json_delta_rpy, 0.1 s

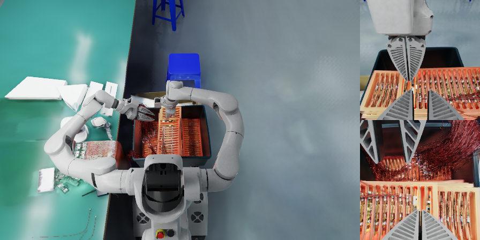R 500 16 -19, 0 15 -99, 100 0 0, 1. L 471 106 40, -1 -78 -63, -100 1 0, 23. Camera -178 -40 1203, 48 -2 -88, -2 -100 2

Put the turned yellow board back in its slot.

{"right": {"position": {"x": -6.3, "y": -2.8, "z": 8.1}, "rotation": {"roll": 4.2, "pitch": 0.1, "yaw": -0.3}, "grip": 0.00}, "left": {"position": {"x": -5.9, "y": -4.2, "z": 5.7}, "rotation": {"roll": -1.9, "pitch": -0.4, "yaw": 0.1}, "grip": 0.20}}
